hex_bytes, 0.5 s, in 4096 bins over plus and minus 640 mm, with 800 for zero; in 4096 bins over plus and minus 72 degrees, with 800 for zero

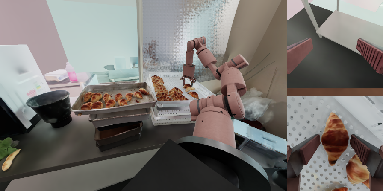R 379 336 777, 23 96 19, 64 0 -76, 60. L -731 740 33, -53 68 50, 69 2 72, 81. Base. Head -44 29. Camera 567, 0 49 87, 100 0 0

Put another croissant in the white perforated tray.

8137FE7D57FC8008013E5800800800800800800007800800800800800
